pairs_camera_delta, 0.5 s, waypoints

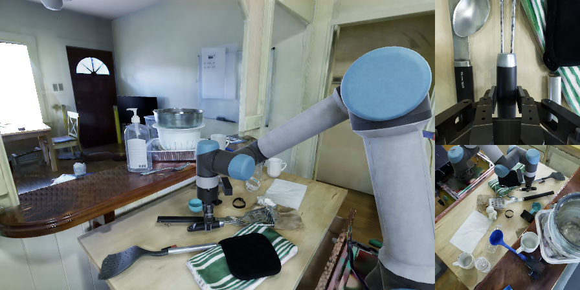R -35 281 756, -1 96 27, 15 27 -95, 27. Camera 525, 2 -96 -28

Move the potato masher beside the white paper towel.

position x=+46 y=-77 z=+17 rotation rx=+0.0 ry=-1.3 rz=-0.4 grip=-27
